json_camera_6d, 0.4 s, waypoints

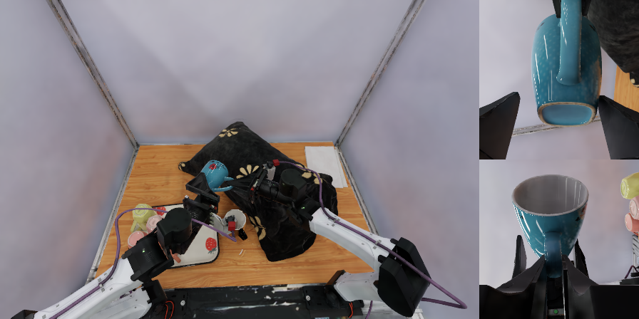R -24 78 673, -90 -32 31, -3 75 66, 14. L -111 82 643, 39 -60 70, -9 73 68, 82. Camera 891, 1 -62 -79
{"right": {"position": [-0.024, 0.078, 0.673], "rotation": [0.445, -0.580, 0.683, -0.033, 0.751, 0.659], "gripper": 0.014}, "left": {"position": [-0.111, 0.082, 0.643], "rotation": [0.915, 0.328, -0.234, -0.087, 0.729, 0.678], "gripper": 0.082}}

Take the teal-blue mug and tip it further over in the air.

{"right": {"position": [-0.023, 0.073, 0.666], "rotation": [0.435, -0.588, 0.682, -0.051, 0.740, 0.671], "gripper": 0.000}, "left": {"position": [-0.109, 0.085, 0.645], "rotation": [0.907, 0.347, -0.239, -0.104, 0.734, 0.672], "gripper": 0.085}}
